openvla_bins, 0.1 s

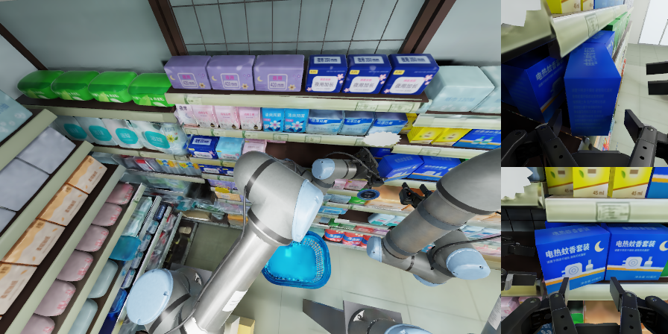R 628 74 714, 21 -61 76, 98 10 -19, 54. L 547 15 782, 94 3 33, 17 81 -56, 80. Camera 765, -10 -55 -83

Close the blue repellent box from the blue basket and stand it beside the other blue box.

128 128 132 129 128 128 158 126 128 127 128 128 128 233
